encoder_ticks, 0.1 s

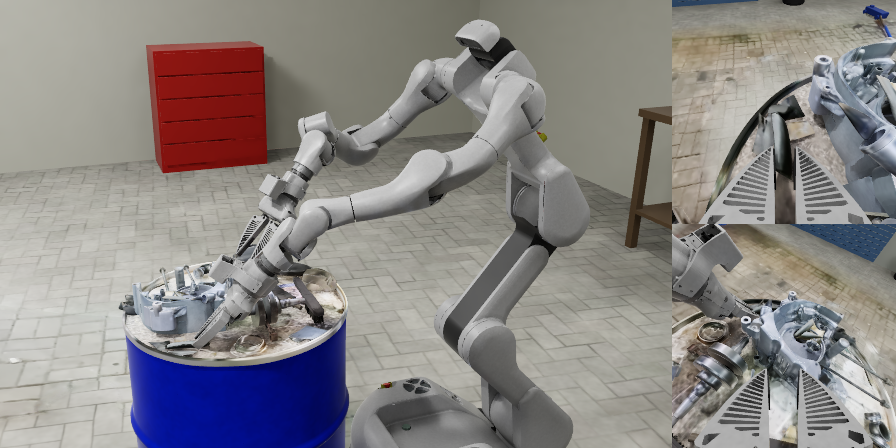R joints -14 -25 -37 -108 67 -78 -42, 635 -34 144, 64 20 -74, 50 -84 21, 38. L joints -6 19 59 -41 -55 36 0, 796 143 21, 64 -20 -75, -30 -95 0, 25. Camera 1021 1686 865, -32 -88 -34, -94 34 0
1883,1769,1632,817,2815,1161,1569,38,1977,2261,2718,1583,1419,2453,2047,25

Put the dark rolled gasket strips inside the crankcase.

1897,1638,1554,707,2790,1207,1663,38,1977,2261,2718,1582,1419,2453,2047,20
